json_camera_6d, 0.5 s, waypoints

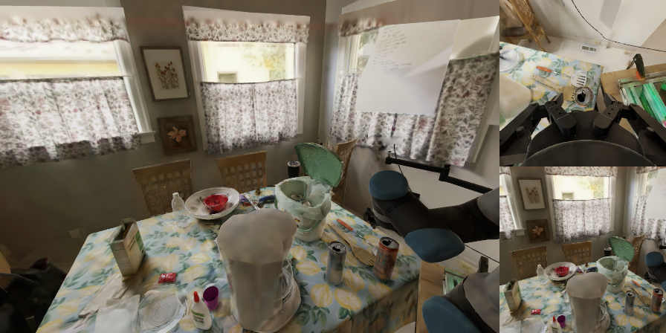R 462 218 626, 49 61 62, 63 25 -74, 85. Camera 663, -7 -93 -36
{"arm": {"position": [0.462, 0.218, 0.626], "rotation": [0.607, -0.749, 0.265, 0.628, 0.249, -0.737], "gripper": 0.085}}

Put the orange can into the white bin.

{"arm": {"position": [0.478, 0.259, 0.650], "rotation": [0.608, -0.749, 0.264, 0.628, 0.250, -0.737], "gripper": 0.085}}
